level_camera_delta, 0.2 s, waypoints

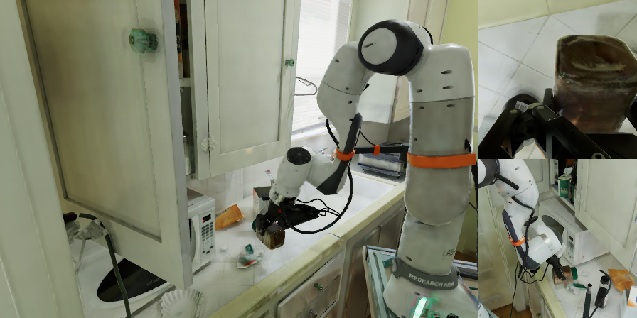R 111 538 853, -16 92 35, -88 3 -48, 68. Camera 684, 0 30 95, 100 0 0

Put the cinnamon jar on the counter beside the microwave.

R523521527498511502460
